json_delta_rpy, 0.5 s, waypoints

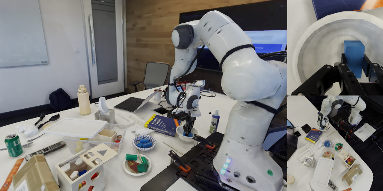R 369 -310 35, 0 -1 -100, 14 -99 1, 30. Camera -97 557 635, 69 -65 -33, -68 -74 3

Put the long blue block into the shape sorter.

{"arm": {"position": {"x": 0.7, "y": 1.9, "z": 0.0}, "rotation": {"roll": 0.3, "pitch": 0.3, "yaw": 0.0}, "grip": 0.00}}
